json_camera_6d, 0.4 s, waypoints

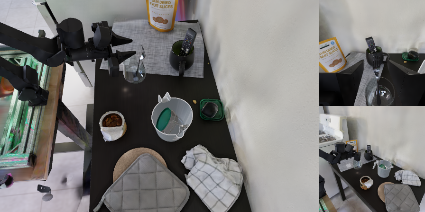R -97 -201 693, 93 -18 32, 29 90 -32, 45. Camera 714, 0 -45 -89
{"arm": {"position": [-0.097, -0.201, 0.693], "rotation": [0.230, -0.389, -0.892, 0.288, 0.903, -0.319], "gripper": 0.045}}

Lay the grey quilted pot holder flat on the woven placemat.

{"arm": {"position": [-0.119, -0.212, 0.655], "rotation": [0.317, -0.401, -0.860, 0.274, 0.906, -0.321], "gripper": 0.045}}
